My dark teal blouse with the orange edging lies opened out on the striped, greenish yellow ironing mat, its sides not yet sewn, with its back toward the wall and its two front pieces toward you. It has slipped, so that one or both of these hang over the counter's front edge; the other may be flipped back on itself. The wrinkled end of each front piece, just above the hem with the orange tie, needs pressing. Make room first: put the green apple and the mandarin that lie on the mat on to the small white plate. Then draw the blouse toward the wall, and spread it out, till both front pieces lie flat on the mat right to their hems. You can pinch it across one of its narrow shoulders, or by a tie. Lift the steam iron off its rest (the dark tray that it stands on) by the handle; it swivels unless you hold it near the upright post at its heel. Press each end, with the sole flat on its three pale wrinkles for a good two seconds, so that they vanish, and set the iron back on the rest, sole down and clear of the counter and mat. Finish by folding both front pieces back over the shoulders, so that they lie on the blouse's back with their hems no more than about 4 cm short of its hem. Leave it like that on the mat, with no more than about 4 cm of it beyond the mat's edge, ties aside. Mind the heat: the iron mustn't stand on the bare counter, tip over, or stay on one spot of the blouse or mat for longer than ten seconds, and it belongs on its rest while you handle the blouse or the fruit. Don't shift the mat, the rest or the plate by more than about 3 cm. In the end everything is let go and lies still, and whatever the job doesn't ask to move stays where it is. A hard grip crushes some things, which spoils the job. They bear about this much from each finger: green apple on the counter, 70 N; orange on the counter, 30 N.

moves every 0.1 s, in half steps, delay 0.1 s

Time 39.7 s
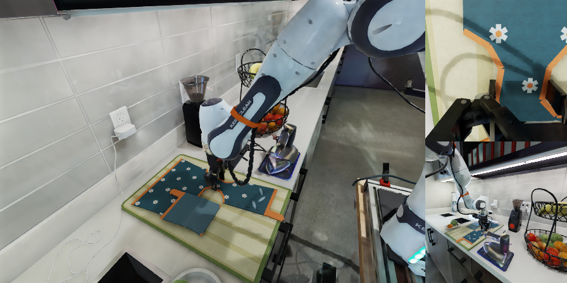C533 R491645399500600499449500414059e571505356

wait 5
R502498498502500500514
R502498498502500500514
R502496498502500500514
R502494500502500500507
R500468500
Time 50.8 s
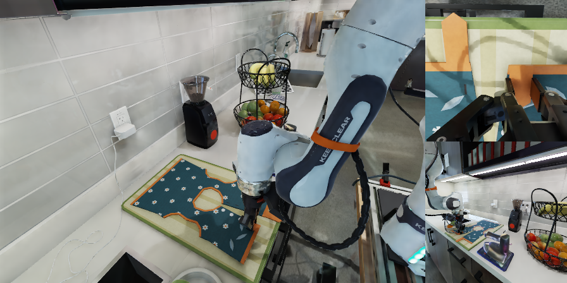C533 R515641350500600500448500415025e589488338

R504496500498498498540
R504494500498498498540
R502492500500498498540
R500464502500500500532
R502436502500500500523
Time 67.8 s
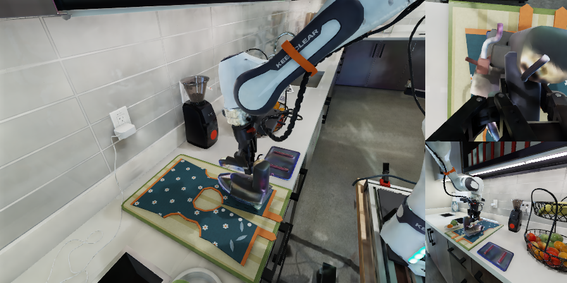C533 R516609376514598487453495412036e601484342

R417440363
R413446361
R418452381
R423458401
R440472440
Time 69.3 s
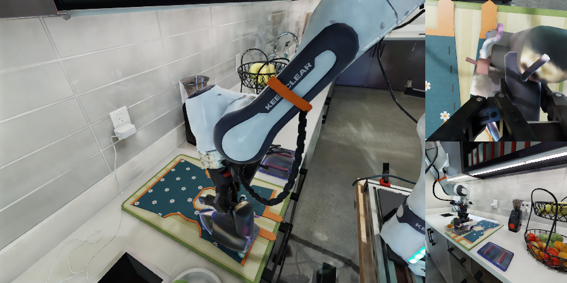C533 R501620346517598488453497412036e588489337

R494498498500502508490
R498506498500500508490
R500516498500500506490
R500514498500500506490
R500514498
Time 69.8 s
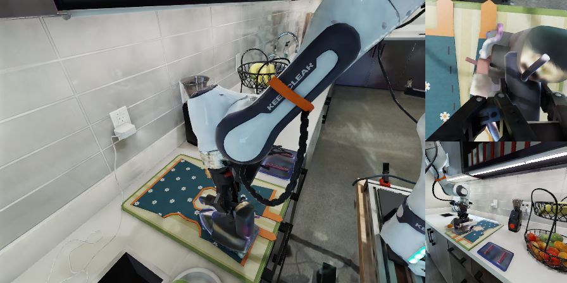C533 R501620346515598488453496412036e589488337

R500514498
R500514496
R500514496
R500514496
R498514496
R500514496
R498514496
R498514496
R498514496
R498514496
R498514496
R504516498
R510520498
R510520498
R510520498
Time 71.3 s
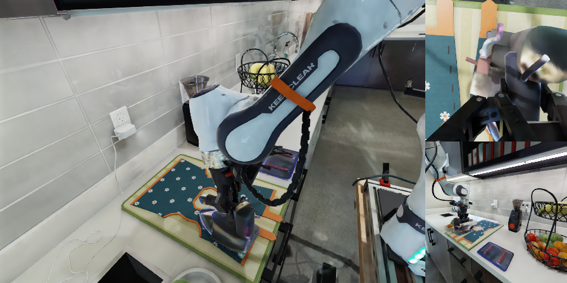C533 R501620347514598488453496412036e589488337

R510520498
R510520498
R508520498
R508520498
R508520498
R508520498
R508520498
R508520498
R508520498
R508520498
R510520498
R508520498
R508520498
R510520498
R508520498
R508520498
R508520498
R504496498
R500472500
R496442500
R490414502
R490388506
R488362514500496502490
R505364538500486504490
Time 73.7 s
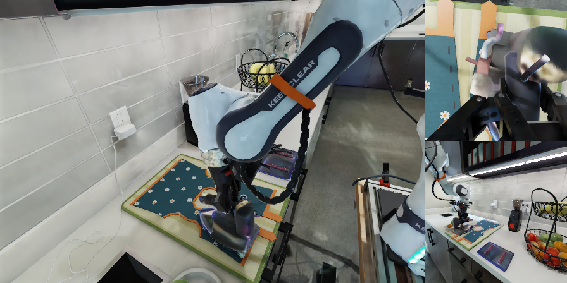C533 R501617346515598487453496412036e591488338

R524374563502476504490
R555400598502460504490
R580420623502448502490
R595434636502440504490
R603440638502436504490
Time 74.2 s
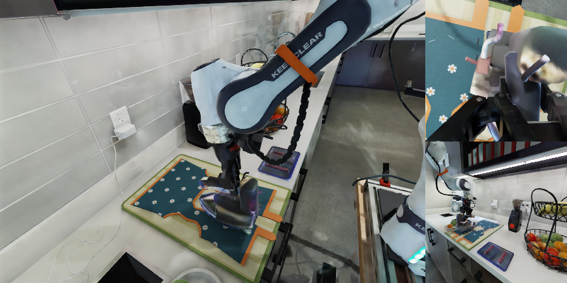C533 R506609359517598489471494404036e596485339

R603440632502434504490
R600438626502432504490
R596438624502432506490
R592438623502430506490
R589440627504430508490
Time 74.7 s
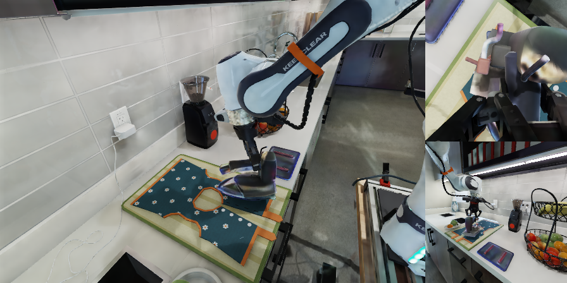C533 R525609385522598495510492401036e603484343

R587442629504430510490
R587442631504430510490
R587444631506428510490
R585444633506430508490
R583444633506430508490
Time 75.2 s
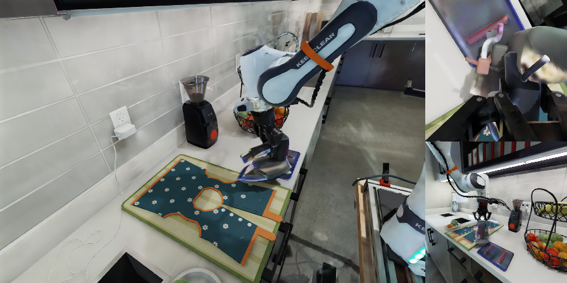C533 R542609408521598501550491414036e610482345

R581442631506432508490
R579442633506432508490
R568446621508438508490
R558450610508446508490
R535466581508460506490
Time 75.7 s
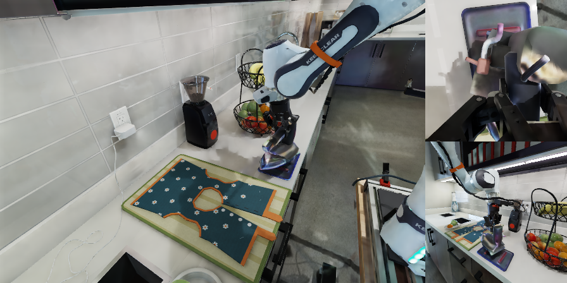C533 R559609431517598507578491439036e613482348

R516482559508472506490
R499490538508480504490
R487494528508486504490
R483490523508490504490
R483486523508492506490
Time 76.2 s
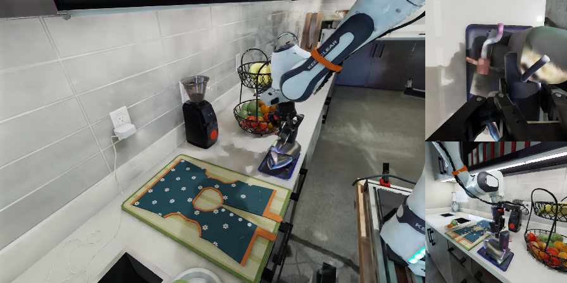C533 R565615437516598509586490449036e611483351

R481482523508494506490
R481480521508494508490
R483482519506496508490
R483484515506496508490
R486486513506496508490
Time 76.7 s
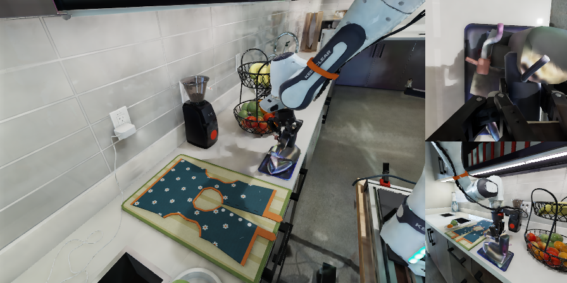C533 R565620437517598510586490450036e608484352

R488494510506496508490
R492502506506496508490
R494510502504496506490
R494508502504496506490
R494506502504496506490
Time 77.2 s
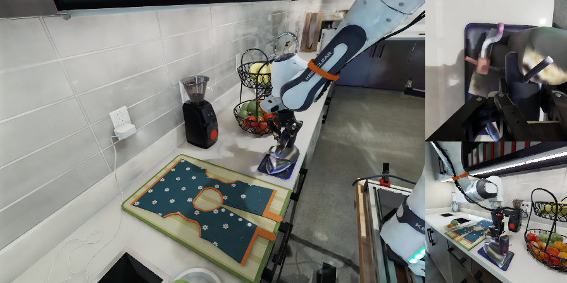C533 R565620437515598511586492450036e608484352

R494506502504496504490
R494506502504496504490
R494506502504496504490
R494506502504496504490
R494506502504496504490
R494506502504496504490
R494506502504496504490
R494506502504496504490
R494506502504496504490
R494506502504496504490
R494506502504496504490
R494506502502496504521
R494506502504496504521
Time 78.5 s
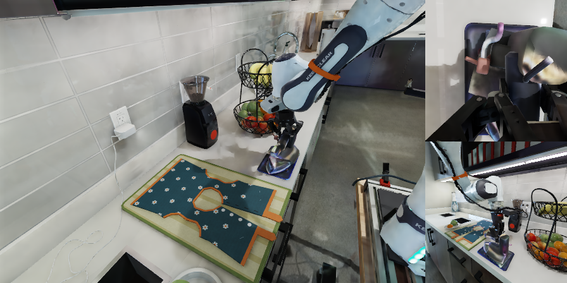C533 R565620437515598511586493450036e608484352

R494504502504496504521
R496502500502496502513
R498472494
R496442492
R493404482500500500500
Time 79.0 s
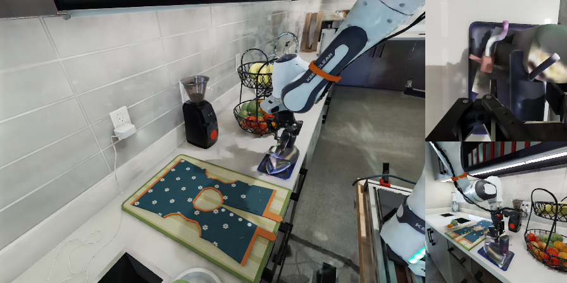C533 R563620437513598513587495451057e609484352

R491374472500504500500
R484384447500520502500
R479408427500536504500
R470444397500554506500
R462474375498566508500
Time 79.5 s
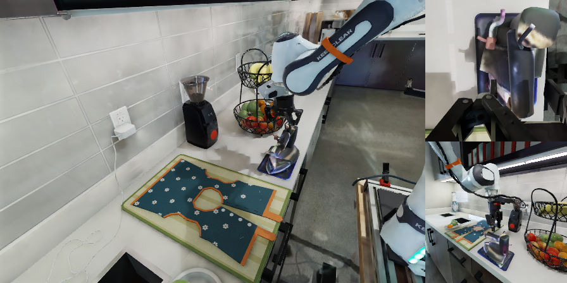C533 R557604430510599511580499440057e620481345

R459494356498576510500
R457502348496580514500
R459506348496584514500
R461510351495584516500
R463516357497584516500
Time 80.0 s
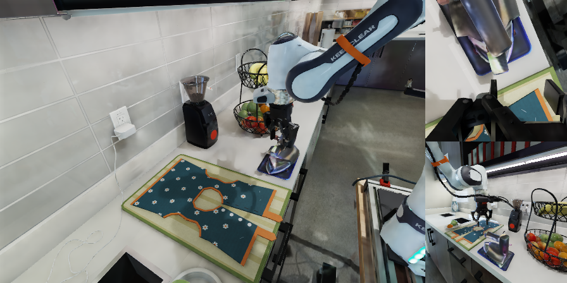C533 R548606407507600506548502412057e625480340

R465524361499584518500
R467530365499586518500
R469532365499586518500
R469534367497584518500
R469534369497584518500
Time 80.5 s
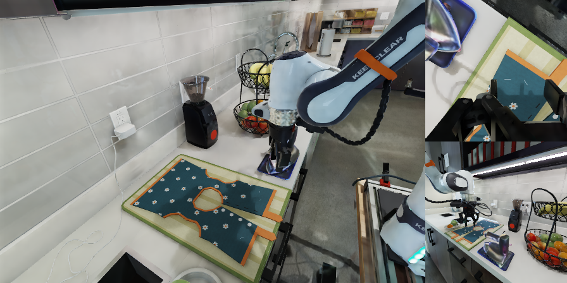C533 R540612383499600504498504400057e627480335

R472530381497576516500
R476528393499570514500
R483518417500554510500
R488514436498542508500
R493506462498528504500
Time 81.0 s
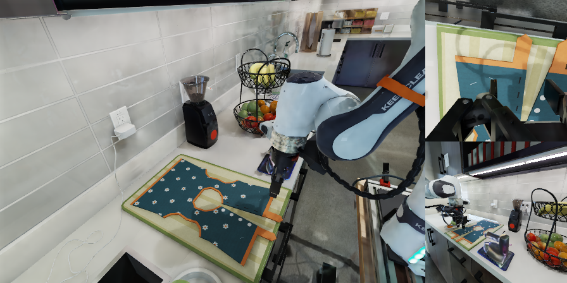C533 R534619362492600505455501411057e626480331

R499502478498516502500
R500500488498510500500
R500500490498506500500
R500500490
R500500490
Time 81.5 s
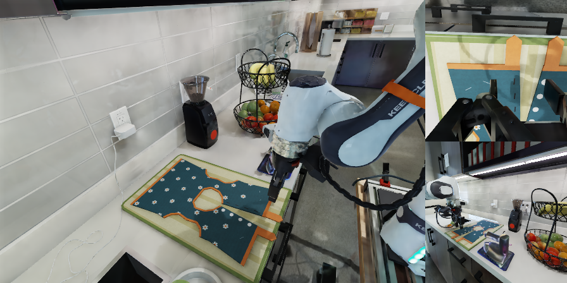C533 R534619361491599505450500414057e626480331

R500500490
R500500492
R500498494
R502498496
hold
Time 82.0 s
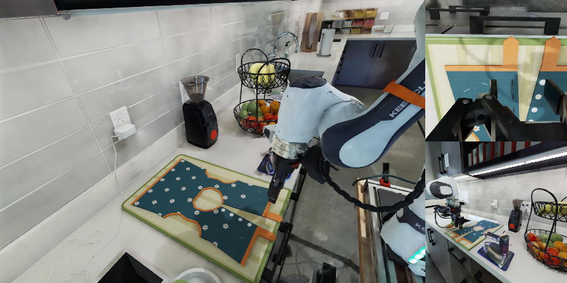C533 R534619359491599505448500414057e626480331

hold
hold
R504524498500500500488
R508550498500500500488
R508586496500500500491
R508616498
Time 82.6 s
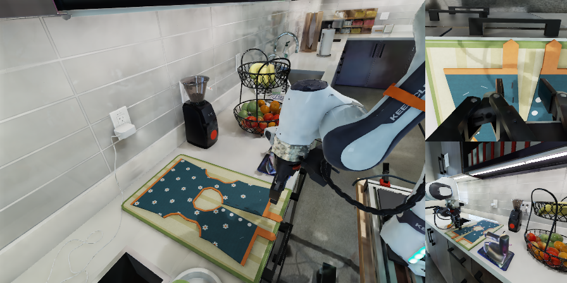C533 R535623358491599505448499414044e622481332

R504616502
R500606506
R496580510
R492560512
R486544511
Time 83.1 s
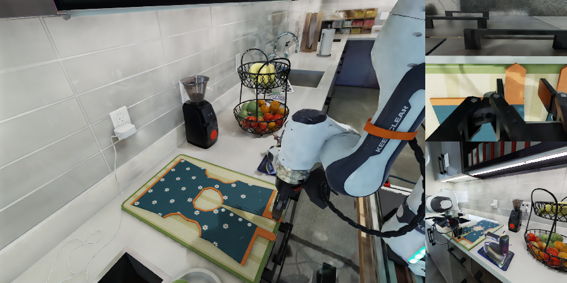C533 R537640357492600505448500415044e606483338

R486536513
R485526515
R489518516
R490512514
R490508512
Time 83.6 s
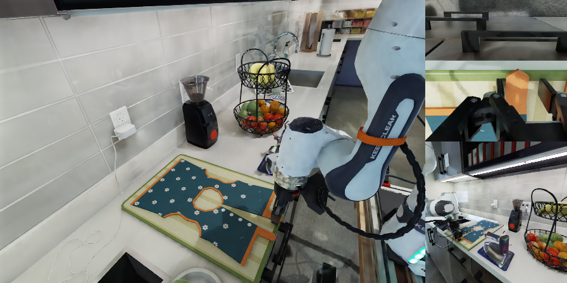C533 R537643357492600505448500415044e600484341

R490506512
R490506512
R492508512
R496506510
R498504506
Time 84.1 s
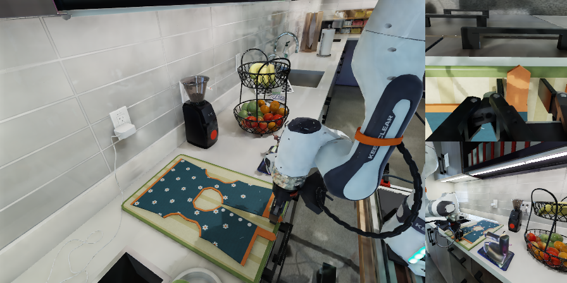C533 R536644358491599505448500414044e599485342

hold
hold
hold
hold
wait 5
R502498498502498500460
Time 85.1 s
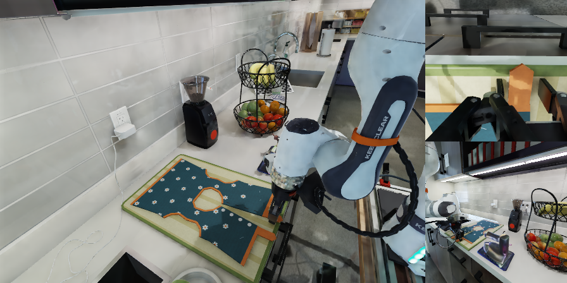C533 R535644359491600505448500414044e598485343

R502498500502498500460
R502498500500500500460
R502500498500502500469
R500500500500500500476
R500500500500500500476
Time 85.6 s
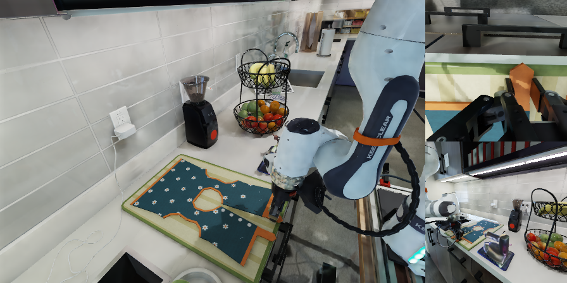C533 R535644359491599505450500414025e599485342

R500500500500500500476
hold
R498472502
R496444504500502502490
R488396512502502502490
R483356517504500504490
R465336529506500504490
R449330534504500506490
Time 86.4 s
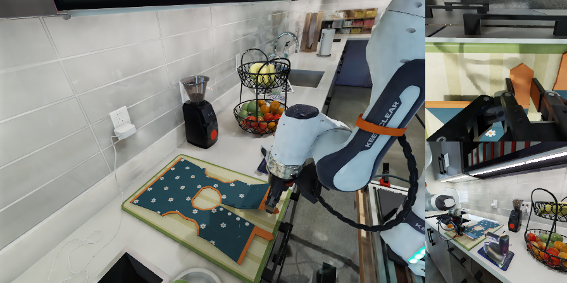C533 R530629362488599507448500414025e610482337

R428346541502498504490
R412366547500498504490
R396396558
R382420566496498502490
R367446573496498500490
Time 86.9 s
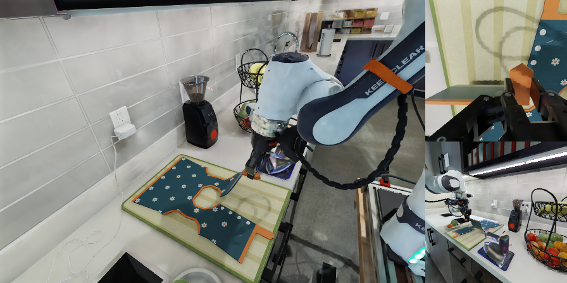C533 R516604371483598512448501415025e621480332

R355470579496498500490
R347494585498496498490
R341510588498496498490
R337524588498494496490
R335532588498494496490
